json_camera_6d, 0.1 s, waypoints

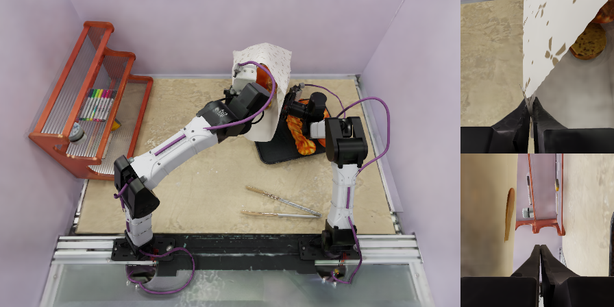R 135 -180 1068, -90 -36 23, -1 54 84, 0. L 17 -142 853, -2 -53 85, 99 8 7, 4. Camera 977, 0 -47 -88
{"right": {"position": [0.135, -0.180, 1.068], "rotation": [0.428, -0.759, 0.490, -0.006, 0.540, 0.842], "gripper": 0.000}, "left": {"position": [0.017, -0.142, 0.853], "rotation": [0.100, -0.846, -0.523, 0.995, 0.075, 0.068], "gripper": 0.004}}

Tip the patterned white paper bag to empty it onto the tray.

{"right": {"position": [0.192, -0.199, 1.054], "rotation": [0.483, -0.761, 0.433, 0.005, 0.497, 0.868], "gripper": 0.000}, "left": {"position": [0.062, -0.161, 0.867], "rotation": [0.157, -0.789, -0.593, 0.976, 0.216, -0.029], "gripper": 0.000}}
